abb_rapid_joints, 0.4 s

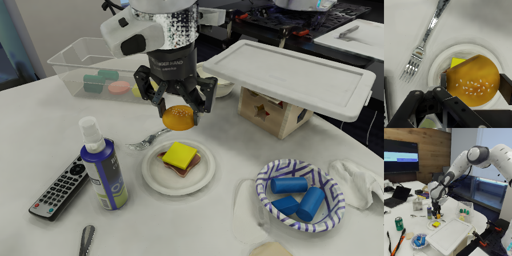R joints 0 51 14 -96 -21 135 -4, 609 123 116, -14 -8 -99, -48 88 -1, 67. Camera 844 420 405, -51 -57 -65, -74 67 0
MoveAbsJ [-0.5,51.2,13.6,-96.2,-21.0,135.3,-4.1], vmax, fine, tool0;
g_MoveTo 67.2;

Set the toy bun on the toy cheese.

MoveAbsJ [0.6,58.9,12.4,-91.1,-21.9,139.3,-3.8], vmax, fine, tool0;
g_MoveTo 26.8;
